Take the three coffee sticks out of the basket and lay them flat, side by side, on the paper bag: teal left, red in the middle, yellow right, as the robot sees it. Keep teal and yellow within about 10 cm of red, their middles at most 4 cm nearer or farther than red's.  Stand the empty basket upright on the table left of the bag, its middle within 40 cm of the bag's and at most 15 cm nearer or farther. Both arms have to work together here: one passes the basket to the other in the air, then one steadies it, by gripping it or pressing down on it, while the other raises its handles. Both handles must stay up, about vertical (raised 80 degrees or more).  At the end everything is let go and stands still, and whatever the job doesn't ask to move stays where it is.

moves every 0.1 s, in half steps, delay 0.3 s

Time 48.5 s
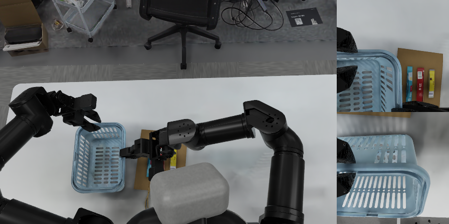C568 R449791321429571499429429498014e574708317 L428782351542591500500500400021e384684275

L500496504
L498496503
L499498502
hold
hold
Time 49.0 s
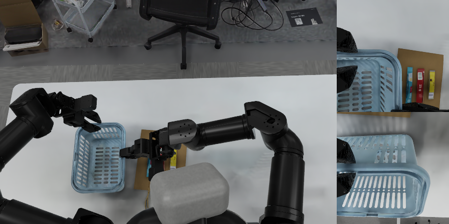C568 R449791321429571499429429498014e574710316 L428783351542591500501500400021e383685275

hold
L499502502
L499506502
L499508502499498502500
L499508502
L502508501
L502510501
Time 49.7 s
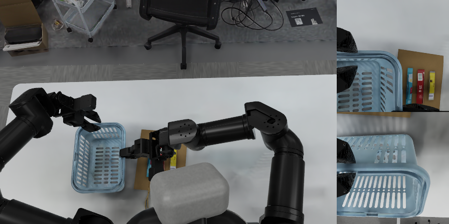C568 R449791321429571499429429498014e575710316 L428783351542591501501500400021e384685275

L500508500
L500508500
L500508500
L501510498
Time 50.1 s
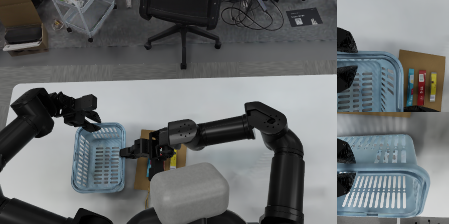C568 R449791321429571499429429498014e575710316 L428785352542591501502500400021e384685276

L502510501
L500506500
L500500500
hold
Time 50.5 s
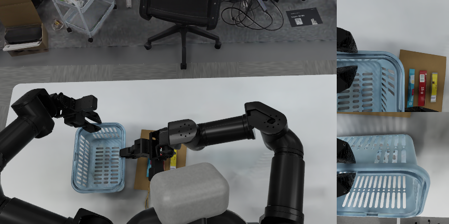C568 R449791321429571499429429498014e575710316 L428786352542591501502500400021e384685276

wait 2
L501500503500500500480
L501500503498500499480
L501500503498500499487
hold
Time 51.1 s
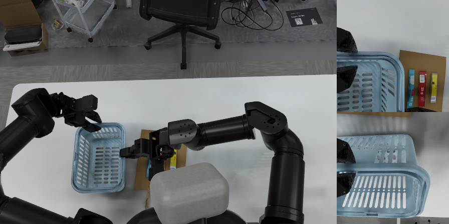C568 R449791321429571499429429498014e575710316 L428786352542591501502500400017e384685277

hold
hold
hold
hold
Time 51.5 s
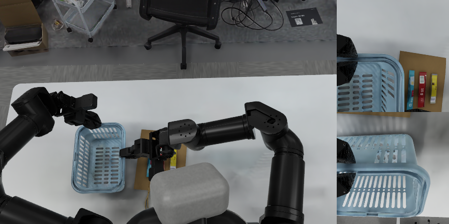C568 R449791321429571498429429498014e575710316 L428786353542591501502500400004e384685277

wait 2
L501494498503500499497
L501488498506500499497
L502476497510500499497
L501466494514500500497
L502458489517500499497
L503456488517500499497
L503458483517500499497
